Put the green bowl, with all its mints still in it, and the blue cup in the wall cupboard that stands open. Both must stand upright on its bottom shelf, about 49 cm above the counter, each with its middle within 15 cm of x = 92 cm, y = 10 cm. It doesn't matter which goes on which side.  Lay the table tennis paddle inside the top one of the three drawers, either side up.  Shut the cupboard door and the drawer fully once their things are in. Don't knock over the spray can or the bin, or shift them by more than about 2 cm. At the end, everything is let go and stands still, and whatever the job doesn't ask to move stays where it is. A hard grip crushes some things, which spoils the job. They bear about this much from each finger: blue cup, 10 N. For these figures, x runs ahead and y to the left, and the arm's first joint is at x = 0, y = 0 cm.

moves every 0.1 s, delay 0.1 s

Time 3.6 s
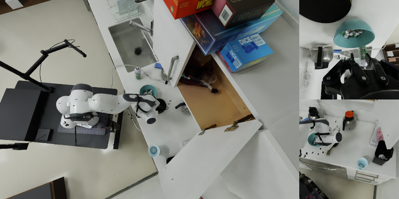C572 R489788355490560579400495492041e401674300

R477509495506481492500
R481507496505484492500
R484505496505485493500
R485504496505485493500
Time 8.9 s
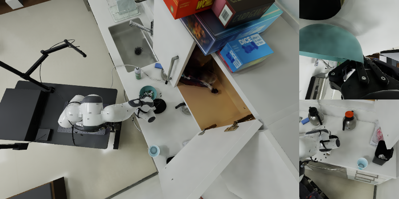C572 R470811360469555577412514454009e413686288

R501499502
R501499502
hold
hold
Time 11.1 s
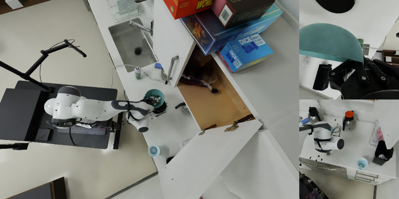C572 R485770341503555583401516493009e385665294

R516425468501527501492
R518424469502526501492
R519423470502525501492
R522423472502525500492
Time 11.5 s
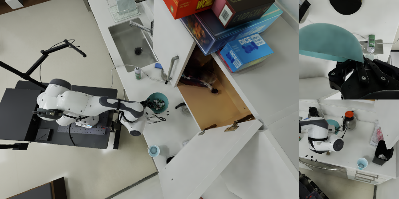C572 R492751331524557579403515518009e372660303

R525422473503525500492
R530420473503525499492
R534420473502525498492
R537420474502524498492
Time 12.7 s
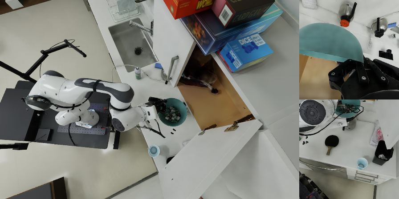C572 R520691309568557546435517574009e362658313

R556452491504514499492
R553464495505510498492
R554475500505507498492
R556482504505505498492
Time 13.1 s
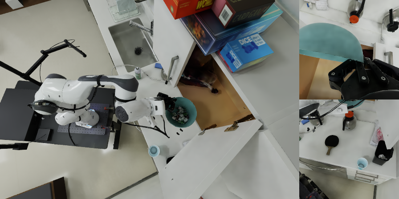C572 R532680307573558535447518583009e369659308

R552487507505504498492
R553492513506502497492
R554497516506501497492
R550499516505500498492
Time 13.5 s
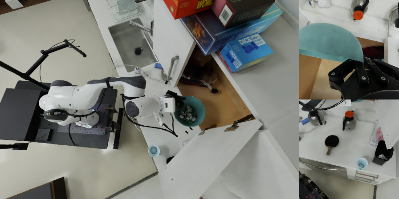C572 R544678309575558532450518585009e379662299

R551502518505500498492
R553503518504500498492e554530490
R549503516504501498492e551530495
R552505516503501498492
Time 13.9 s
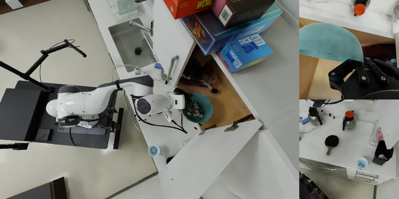C572 R555680314575557534450516585009e391668294

R552506517503501499492
R545505513503501499492
R543506509
R539507506
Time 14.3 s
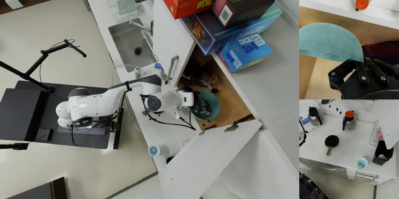C572 R567682318576555534450516585009e403676294

R531505504
R528505503
R524505503
R522505503
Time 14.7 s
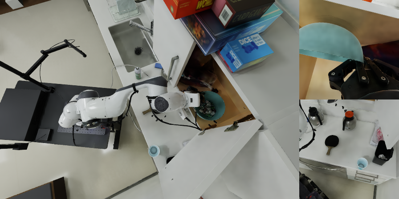C572 R575684317576555534451515586009e411683294

R520506504
R516505505
R512507506
R509509507
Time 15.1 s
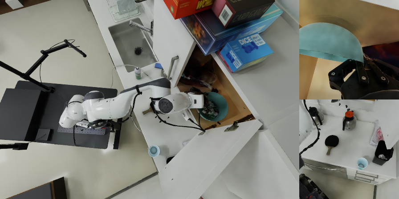C572 R579685317576554535450515586009e416689295

R506511507
R505512507
R504509507
R504507507
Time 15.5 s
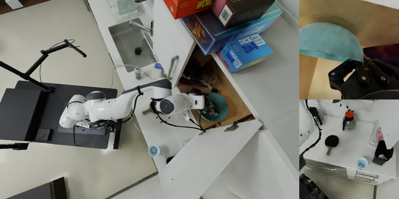C572 R580687316576554535450514586009e418691295

R503505507
R503505507
R503505507
R503505507
R503505507
R503504505
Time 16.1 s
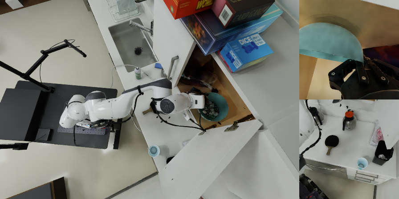C572 R580688317576555535450515585009e418691296

R502503503
R501503500
R501502499
R500502499
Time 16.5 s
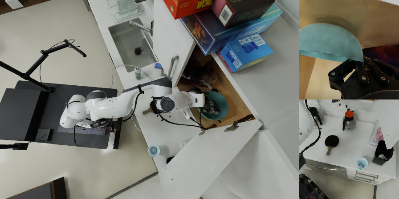C572 R581688319576555535450515586009e419692297

R500503499
R499503499
R499503499
R499503499500500501527
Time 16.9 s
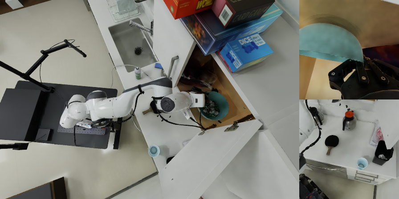C572 R581688319576555535451515586009e419692297

R499502499500500501527
R499502499500500501526
R499500500499500500516
R495485499499500500508
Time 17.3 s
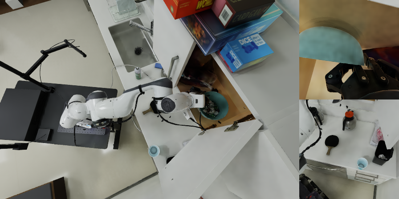C572 R581689318576555535451514586032e419692297

R492471497
R485462492
R481457487
R474466479500499500500
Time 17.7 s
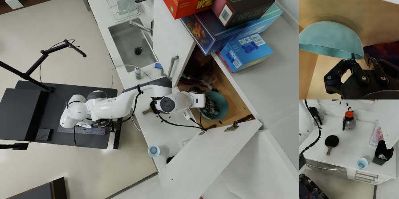C572 R579682316576555534451514586036e418691296

R467475472
R461483468
R465492478500497502500
R462501481500497502540
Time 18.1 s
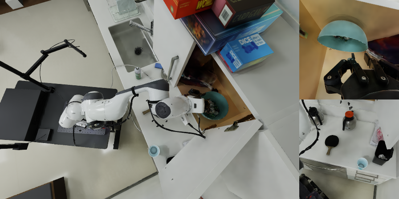C572 R574675307577554534452513587036e414686293

R460508483500496502540
R457513479499496502540
R463511482499498501540
R463517481498499500532
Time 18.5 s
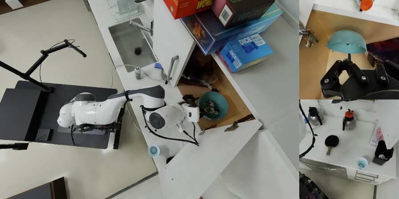C572 R565675299574556537450510586060e405679288

R463522483498499500524
R462528481498499499515
R468524484498500499506
R468527483
